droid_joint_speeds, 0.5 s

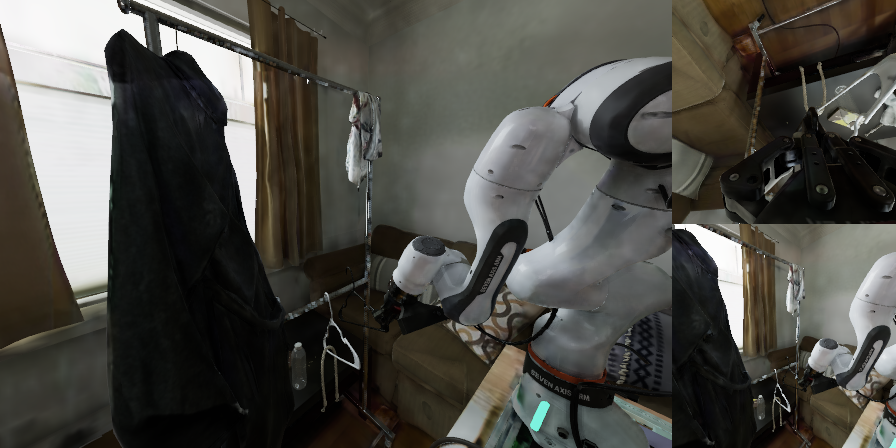R joints -47 -23 75 -171 -23 185 67, 381 132 415, 45 -13 -88, 25 97 -1, 6. Camera -32 646 862, 78 -60 -19, -61 -79 0

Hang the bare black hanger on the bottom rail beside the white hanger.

[-0.84, -0.46, 0.82, 0.19, 0.00, 0.42, 0.22, 1.00]
